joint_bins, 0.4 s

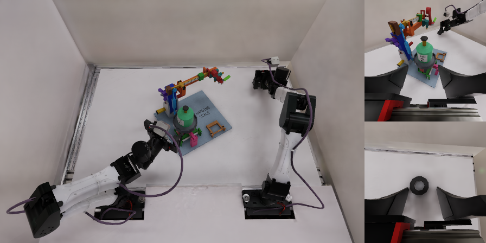R joints -12 134 92 12 -15 -8, 613 -394 33, 87 9 -48, 9 -100 -1, 81. L joints -54 46 18 25 -21 0, 233 88 196, 84 -54 -5, -54 -84 -1, 91. Camera -169 41 950, 50 1 -87, -1 -100 -1

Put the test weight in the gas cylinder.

129 135 137 126 129 128 220 128 128 128 128 128 128 249
